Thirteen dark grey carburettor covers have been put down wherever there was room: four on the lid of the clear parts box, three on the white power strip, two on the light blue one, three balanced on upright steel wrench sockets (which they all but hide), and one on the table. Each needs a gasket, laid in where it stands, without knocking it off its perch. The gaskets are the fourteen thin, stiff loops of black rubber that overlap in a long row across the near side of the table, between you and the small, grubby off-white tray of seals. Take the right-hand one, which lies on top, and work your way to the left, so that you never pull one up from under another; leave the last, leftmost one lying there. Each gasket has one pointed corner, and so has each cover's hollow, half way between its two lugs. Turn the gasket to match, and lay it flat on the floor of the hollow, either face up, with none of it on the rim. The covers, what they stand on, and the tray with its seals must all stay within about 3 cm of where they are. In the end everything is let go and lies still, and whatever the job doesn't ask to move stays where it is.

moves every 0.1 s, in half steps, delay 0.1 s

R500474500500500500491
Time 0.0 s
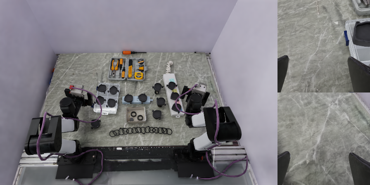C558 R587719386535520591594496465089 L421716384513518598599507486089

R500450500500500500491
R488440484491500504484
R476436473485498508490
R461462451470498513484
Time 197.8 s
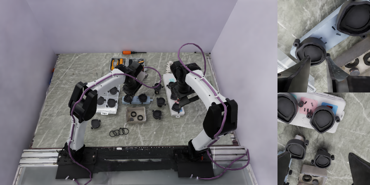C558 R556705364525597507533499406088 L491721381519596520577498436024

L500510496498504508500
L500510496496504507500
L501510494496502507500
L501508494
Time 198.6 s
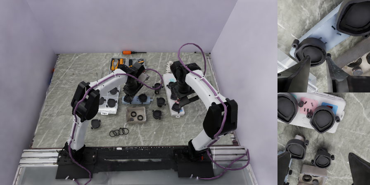C558 R556705364525597507533499406088 L491723380516597517575500434024

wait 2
L499502502501510498500
L497502501501520498500
L498506499501530498500
L500506496501534498500
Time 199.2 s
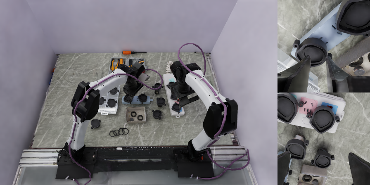C558 R556705364525597507533499406088 L491722380516597517571501430024

L502510492500528496500
L502512492500520496500
L502514492497512496500
L502512492497506496500
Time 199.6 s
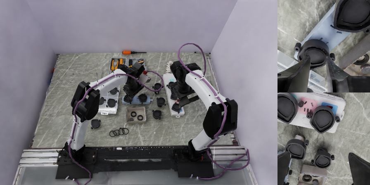C558 R556705364525597507533499406088 L491723380517597516564502423024

L504508493498504495500
L504508493
L502508492
L500508491
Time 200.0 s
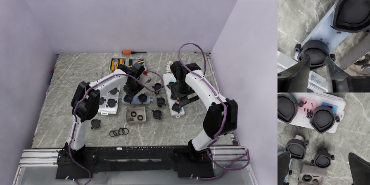C558 R556705364525597507533499406088 L491723381518597516563502423024

L500508491
L499504493
L500496500
hold
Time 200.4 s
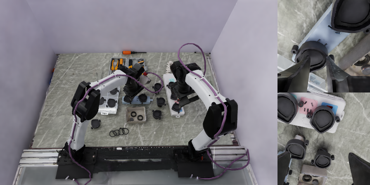C558 R556705364525597507533499406088 L491725380518597515562500422024

L499496502
L496496503
L495496504
L494496506
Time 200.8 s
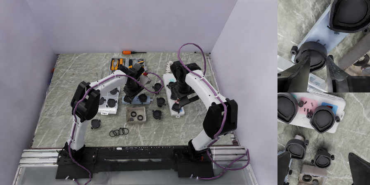C558 R556705364525597507533499406088 L491725380519597515562500421024

L493496505
L492496507
L492496507
L492496507
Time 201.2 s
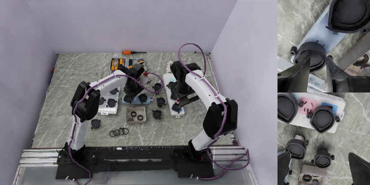C558 R556705364525597507533499406088 L491725379520597514561499421024

L492496507
L492496507
L492496507
L493496505
L495496504
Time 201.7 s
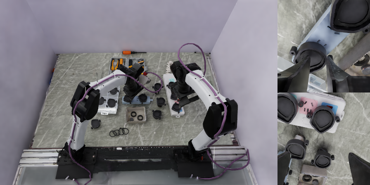C558 R556705364525597507533499406088 L491725380520597514562499421024

L496496503
L497496501
hold
L499496502
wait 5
L500476500
L500454500
L500440475
L503432452501498498500
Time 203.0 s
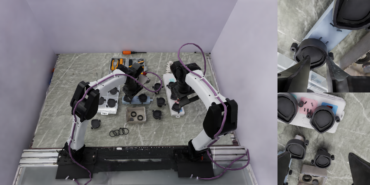C558 R556705364525597507533499406088 L490722380519597514562500422024

L502448421501496498500
L500470400498494499500
L502498392495494502500
L507514399495492502495
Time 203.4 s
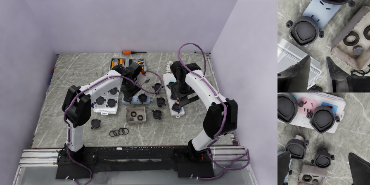C558 R556705364525597507533499406088 L488713368519597516562501422024

L509520407497490501495
L512520415498490499500
L513518414499490497500
L515520415500488496500
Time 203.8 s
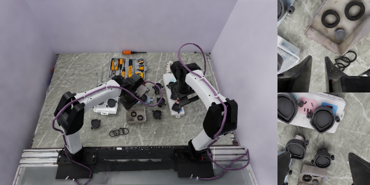C558 R556705364525597507533499406088 L487715354518597515564500423020

L512524420502488496500
L511532417499488497500
L513536423501488498500
L512538427499488497500
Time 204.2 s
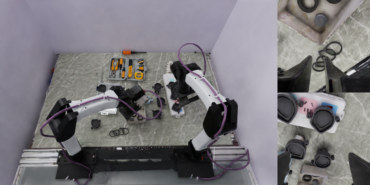C558 R556705364525597507533499406088 L487718341517597516565500424020

L511530447501490498500
L511532463500490496500
L512534474502490496500
L511540476501492498500
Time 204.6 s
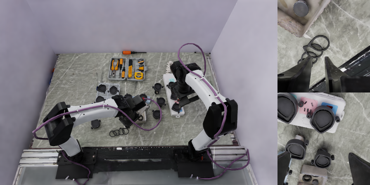C558 R556705364525597507533499406088 L487722334518597516567500426020

L510538478501494498500
L513532480
L510530482
L510526482501494498500
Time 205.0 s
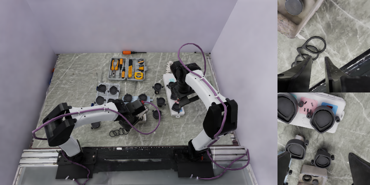C558 R556705364525597507533499406088 L487726331517597517568500427020

L510526482
L508526481
L508522486
L506518489
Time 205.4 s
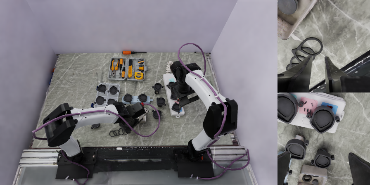C558 R556705364525597507533499406088 L487728330517597517569500428020

L507514492
L507512492
L505512491
L503512490
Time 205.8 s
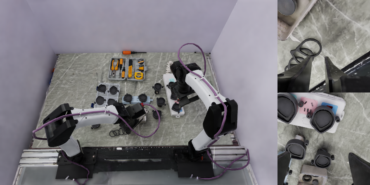C558 R556705364525597507533499406088 L488728330518597518570500428020

L502512492
L500510496
L501508498
L500506500
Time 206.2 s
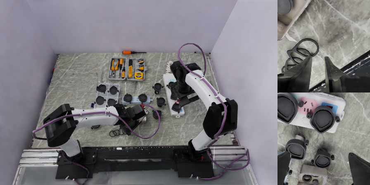C558 R556705364525597507533499406088 L488729329518597518570500429020

L498506499
L498506499
L498506499
L498506499
hold
